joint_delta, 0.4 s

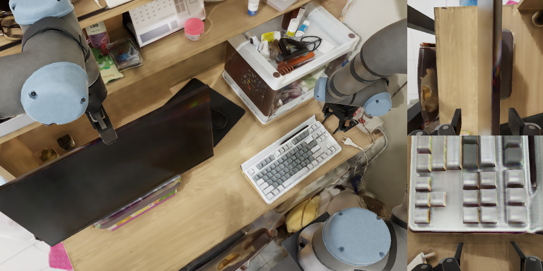R joints -131 -138 -108 -33 100 -137, 337 -716 29, -1 24 -97, 100 7 0, 54. L joints -105 -94 -89 -92 89 -106, 447 43 518, -7 0 -100, 100 0 -7, 56. Camera 36 52 1127, 42 -26 -87, -53 -85 0

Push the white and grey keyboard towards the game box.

R516495473533503516499 L491534501465499492501
